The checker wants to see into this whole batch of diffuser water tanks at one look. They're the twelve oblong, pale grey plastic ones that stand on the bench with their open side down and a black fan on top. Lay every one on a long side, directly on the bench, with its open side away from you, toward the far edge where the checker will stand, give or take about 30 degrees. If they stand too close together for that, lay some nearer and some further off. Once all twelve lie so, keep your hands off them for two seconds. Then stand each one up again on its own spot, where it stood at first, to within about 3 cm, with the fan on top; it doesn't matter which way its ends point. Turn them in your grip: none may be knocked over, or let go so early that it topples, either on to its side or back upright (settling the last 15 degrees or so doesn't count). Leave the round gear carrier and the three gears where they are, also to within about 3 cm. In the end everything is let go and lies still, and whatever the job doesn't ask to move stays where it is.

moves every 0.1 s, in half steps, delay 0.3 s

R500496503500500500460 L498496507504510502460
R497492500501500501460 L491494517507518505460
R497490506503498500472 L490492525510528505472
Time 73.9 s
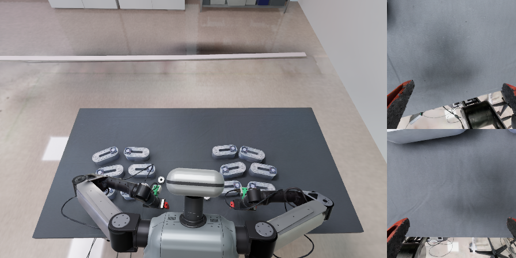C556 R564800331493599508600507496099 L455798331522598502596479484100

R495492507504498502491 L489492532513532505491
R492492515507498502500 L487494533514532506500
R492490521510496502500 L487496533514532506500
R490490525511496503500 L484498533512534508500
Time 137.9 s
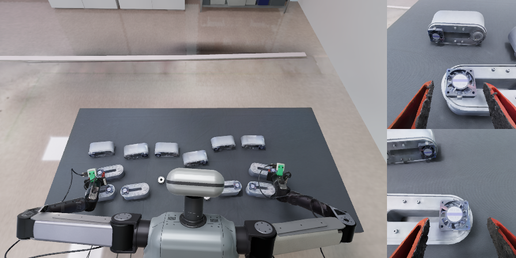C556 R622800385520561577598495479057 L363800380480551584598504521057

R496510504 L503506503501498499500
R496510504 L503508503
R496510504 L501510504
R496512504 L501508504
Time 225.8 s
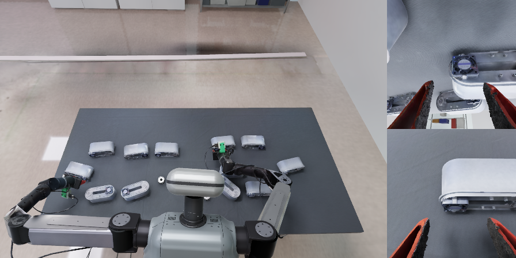C556 R542805423490561579599500513057 L339802373515588546406498533057

R497494511 L496506501502494496500
R498494510 L496506501502494496500
R497494508 L496506501501494499500
R498494507 L497504500
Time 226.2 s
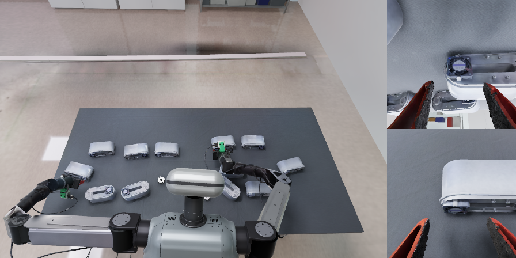C556 R541805424489561578599500514057 L337803373514587547404499530057

R497494506
R498494504
R498494504
R497496503
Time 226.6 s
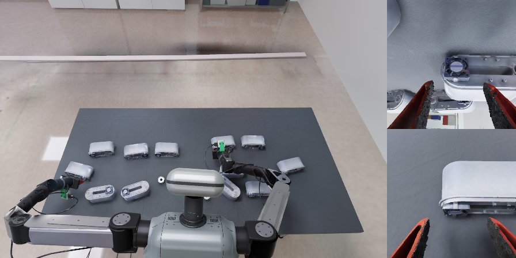C556 R541805424489561578599500514057 L336803373513586549403500526057

hold
hold
hold
hold
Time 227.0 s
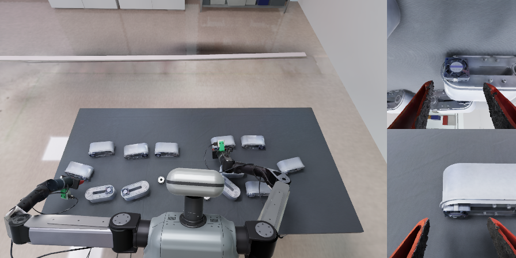C556 R541805425489561578599500514057 L336803373513586549403500526057

R500508503500498500500 L501510504
R500514506 L503516506
R501518507 L505520506499502499500
R500518503 L504516504
R499518501 L503514506
R496518501 L503514506
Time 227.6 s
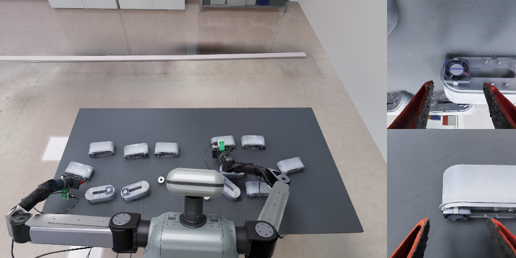C556 R541805426488561579599500515057 L337805374513586549404500526057

R497518503 L501514507
R496518501 L501512507
R497516500 L501510504
R497514500497498500500 L501510504
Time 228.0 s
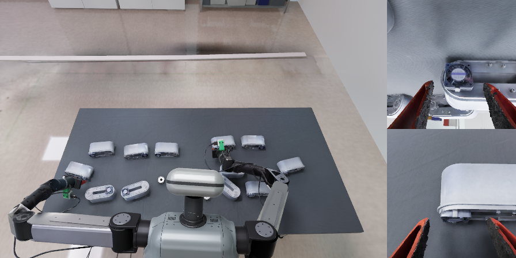C556 R541807428488561579599500515057 L337808375514586548404500527057

R499512501 L501508504
R500512503 L500506506
R500510503 L501506507501502499500
R499510501 L500504506
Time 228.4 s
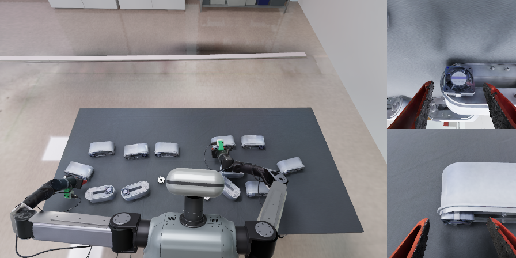C556 R541809429488561578599500516057 L338810376514586548404501527057

R497510500 L501506504
R497512500 L501506504
R497510500 L500504506
R497510500 L500502506
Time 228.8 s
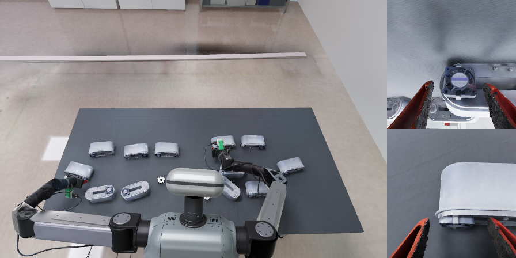C556 R541810430488561578599500516057 L338811377515586549404501528057

R499508501 L501502507
R497508503 L501500507
R498508504 L502500509
R497506503 L501500507
